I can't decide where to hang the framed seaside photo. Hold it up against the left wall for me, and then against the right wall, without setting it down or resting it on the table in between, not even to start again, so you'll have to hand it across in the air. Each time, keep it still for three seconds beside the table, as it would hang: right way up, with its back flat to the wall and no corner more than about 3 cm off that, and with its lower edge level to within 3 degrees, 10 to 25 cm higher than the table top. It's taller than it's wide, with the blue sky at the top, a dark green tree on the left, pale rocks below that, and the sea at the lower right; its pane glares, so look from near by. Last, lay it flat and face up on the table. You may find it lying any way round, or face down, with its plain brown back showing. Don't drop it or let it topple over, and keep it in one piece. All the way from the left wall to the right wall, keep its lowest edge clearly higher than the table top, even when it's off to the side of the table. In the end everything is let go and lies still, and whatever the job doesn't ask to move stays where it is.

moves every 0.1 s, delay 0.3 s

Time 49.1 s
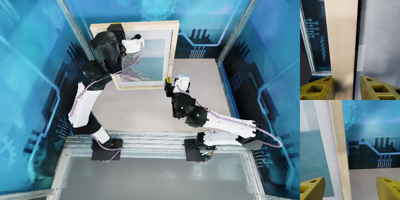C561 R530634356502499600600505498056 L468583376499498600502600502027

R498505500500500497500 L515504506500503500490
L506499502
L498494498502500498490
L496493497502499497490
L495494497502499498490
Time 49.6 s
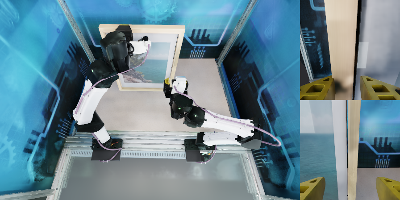C561 R528637356503500600600500497056 L475587379503501600499600499027

L495495497
L496496498
L496498498
L496499498
L496500498
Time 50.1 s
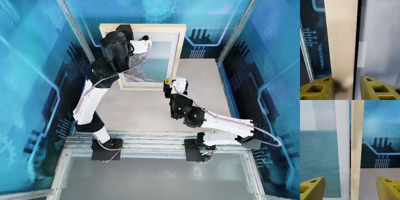C561 R528637356503500600600500497056 L476585379503499600501600501027

L496500498
L497500498
L497500499
hold
hold
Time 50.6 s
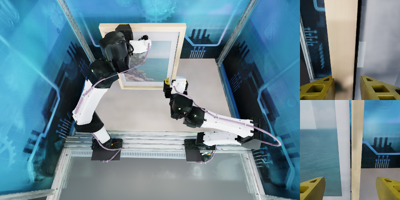C561 R528637356503500600600500497056 L475585379503499600501600501027

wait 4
R501500515
R503500528
R502500527
R496500528500498499500
R491499527501496500500
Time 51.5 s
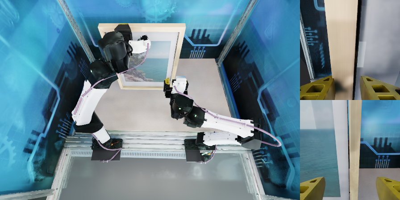C561 R530637358504499600600500496056 L475585378503499600501600501027

R492497529501496501500
R493493526502496502500
R492490519502496503500
R492488517502496503500
R494487515502497503500
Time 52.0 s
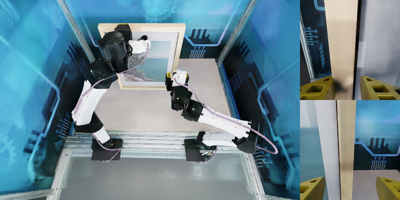C561 R532639368507500600600497493056 L474585378503499600501600501027

R495488515502497504500
R495489514502497503500
R495489514502498504500
R495489514502498504500
R496488512502498504500
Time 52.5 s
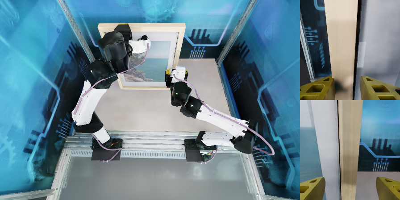C561 R532639373505501600600497495056 L474585378503499600501600501027

R496488509503498504500
R496488506503498504500
R496488505502499504500
R497490505502499503500
R497490505502499503500
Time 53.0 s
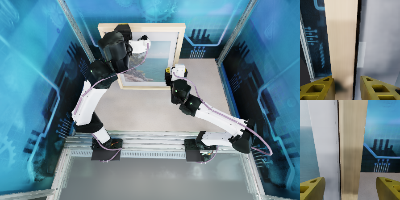C561 R531639376505501600600497495056 L474585378503499600501600501027

R498492505502499503500
R498494503
R499496502
R499498500
hold
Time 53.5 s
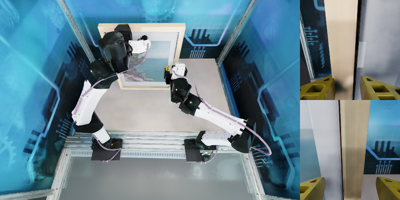C561 R531637377504499600600499496056 L474585378503499600501600501027

hold
R500501500499500500460
R500501500499500500460
R500501500499500500465
R500501500499500500475
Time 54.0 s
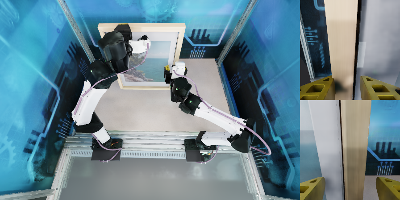C561 R530636377503498600600500497046 L474585378503499600501600501027

R500501500499500500474
R500501500499500500474
hold
hold
hold
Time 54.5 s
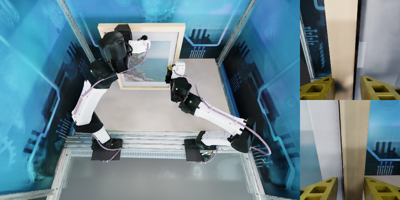C561 R530636377503499600600500497027 L474585378503499600501600501027

hold
R503489498504500507490 L504510503497500505490
R505476496508500514490 L507519505494500509490
R505476496508500513490 L507519505494500509490
R505477496507500513490 L506518505494500509490
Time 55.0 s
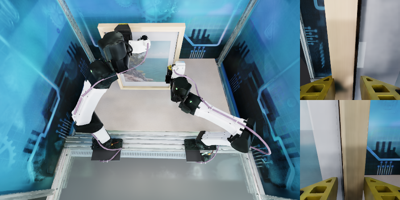C561 R530636377503499600600500497027 L474585378503499600501600501027

R505477496507500513490 L506518505494500509490
R505477496507500513490 L506518505494500509490
R505477496507500513490 L506518505494500509490
R505477496507500513490 L507518505494500509490
R505477496507500513490 L507518505494500509540
R505477496507500513490 L506518505494500509540
R505477496507500513490 L506518505494500509540
R505476496508500513490 L506519505494500509515
R505475497508500513490 L506517504495500508510
R505476497508500512490 L503512502496500506500
R505476497508500511490 L502509502497500504500
R504478496507500510490 L502507502498500503500
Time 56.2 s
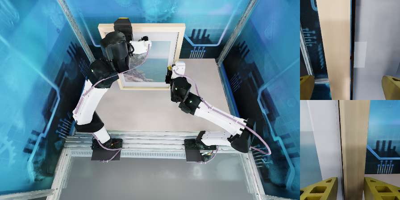C561 R530637377504500600600501496027 L475587379503501600498600499077

R504480497506500509490 L502504502
R504483497505500508490 L502501488501500500500
R504483497505500508490 L501499474502500499500
R503483497505499508490 L499499460503500496500
R504484497505500508490 L498498451504502495500
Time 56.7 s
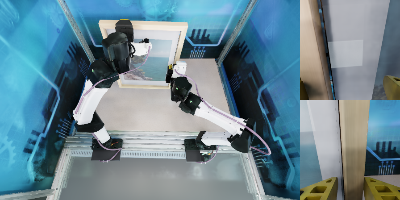C561 R531635377504498600600504496027 L475589379502503600495600497079

R504486498505501507490 L497499458504501495500
R504489499504502506490 L489504474505498490500
R503499501501502502490 L476500486508495480500
R506514504497504495490 L465499498510495472500
R509524506494506489490 L459493504511496465500
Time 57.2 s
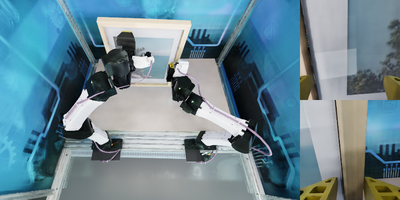C561 R531630376502493600599512499027 L478592365506501600494600499080

R522529507492511486490 L461488509510497465500
R534531507491515485490 L470489511509500468500
R528532506491512485490 L484488505508504476500
R531534505489514484490 L493487500507505482500
R531537506488514483490 L497484495506506486500
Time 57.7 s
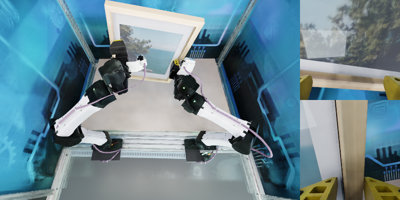C561 R537626376509489599598521493027 L468600368496497600511599503080

R533540507486514482490 L495483494506504487500
R538542507485516481490 L494484494505503489500
R540542506484517481490 L493484494505503489500
R540541505484517482490 L493486494505502491500
R540539504484517484490 L494489495503502494500
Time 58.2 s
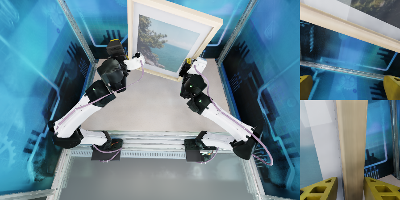C561 R553626376529490595594522474027 L467601370497495600521598505080

R539537504484517485490 L496494498502501497500
R539535504484516486490
R539534503484516487490 L502502502
R539533502484516488490 L503503501
R538533502483516489490 L503503501
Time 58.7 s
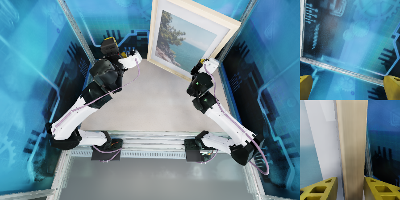C561 R573629375552492585585519450027 L465596368499491600530595509080

R538533502483516490490 L502503501
R539533503483515490490 L502503501
R538533503482515491490 L502503501
R538533503482515492490 L502503501
R537532504482515493490 L502502501
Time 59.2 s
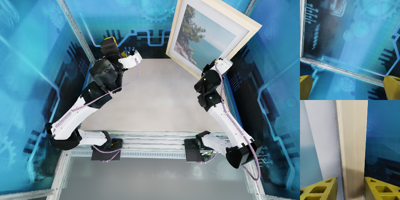C561 R592629372571493570570518431027 L465596369499491600531595509080

R536532506482514494490 L501501501
R537533507482514495490 L501501501
R538532508482514496490
R539530508483514497490
R540528507484514498490
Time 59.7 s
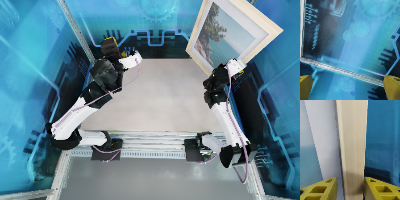C561 R610630367586493551551517416027 L465597369499491600530595509080

R540525507485514499490
R541521505486514499490
R527517508488508499490
R528515506489508500490
R533514504489509500490
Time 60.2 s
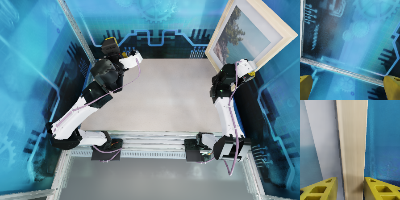C561 R627635364596495529529512405027 L465597369499491600530595509080

R539515504489511501490
R533518505488509501490
R527519507488506502490
R524519508488505502490
R524518509489504502490
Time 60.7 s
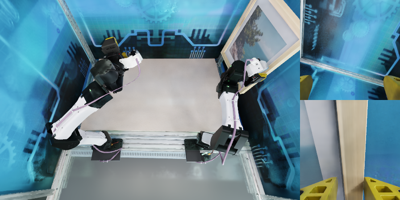C561 R642635359600495509509512401027 L465597369499491600530595509080

R523518507489504502490
R519518508489503502490
R516517510489502503490
R514517511489501503490
R514518510489501503490
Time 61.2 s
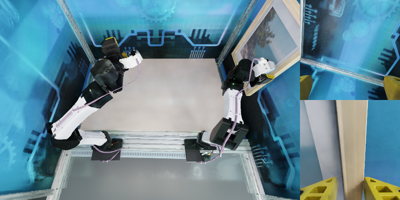C561 R649635358600496501501512401027 L465597369499491600529595509080

R514520509488501503490
R515520510488501503490
R513520511488501503490
R510519511488500503490
R508518512488499504490
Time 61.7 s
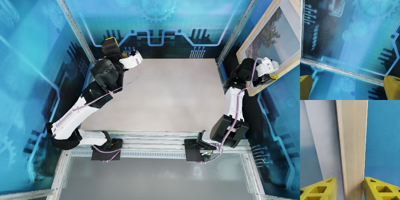C561 R653635357600495496497513401027 L466597369499491600529595508080

R506517511488499504490
R507518511488499504490
R507520511487499504490
R507521511487499504490
R506520510487499504490
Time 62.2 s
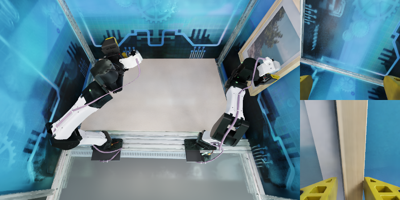C561 R654635357600495495496514401027 L465597369499491600529595508080

R504516507489499503490
R502511503492499502490
R500506501495499501490
R499504501
R499504501
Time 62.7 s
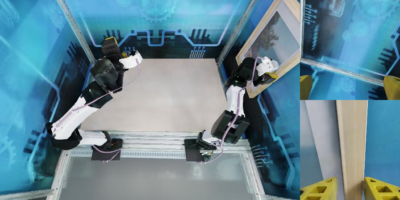C561 R656639359600497495495505400027 L465597369499491600529595508080

R499504501
R499503501
R499503500
hold
hold
